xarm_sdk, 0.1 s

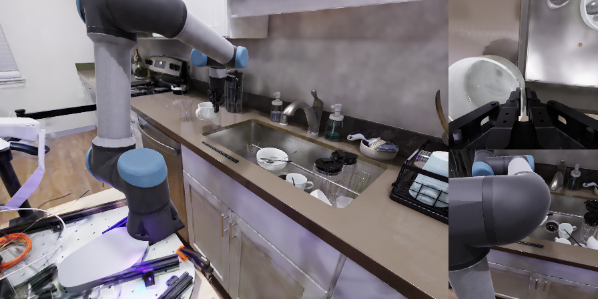R 487 330 123, -2 10 -100, 8 -99 -10, 6. Camera -141 -517 426, 56 70 -45, 78 -63 0
arm.set_servo_cartesian([486.8, 330.4, 123.0, -174.4, 0.4, 4.9])
arm.set_gripper_position(61)

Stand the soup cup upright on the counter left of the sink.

arm.set_servo_cartesian([458.5, 388.5, 102.0, -174.5, 0.5, 5.0])
arm.set_gripper_position(0)
